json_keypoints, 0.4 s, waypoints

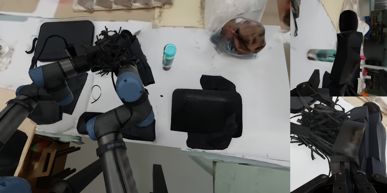R 750 -53 305, 62 24 -75, 60 -77 24, 9. L 781 35 317, 58 -74 -34, 21 -27 94, 88. Camera 467 -195 870, 22 7 -97, 11 -99 -4
{"right": {"points": [675.8, -82.6, 394.4, 741.4, -42.0, 301.3, 758.9, -64.5, 308.5]}, "left": {"points": [711.1, 123.5, 357.6, 792.3, 20.5, 367.2, 769.5, 49.3, 266.1]}}

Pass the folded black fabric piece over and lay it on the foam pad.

{"right": {"points": [675.8, -82.5, 394.4, 744.1, -45.5, 302.5, 756.2, -61.0, 307.4]}, "left": {"points": [769.2, 53.0, 329.3, 850.4, -50.0, 339.0, 827.5, -21.4, 237.8]}}
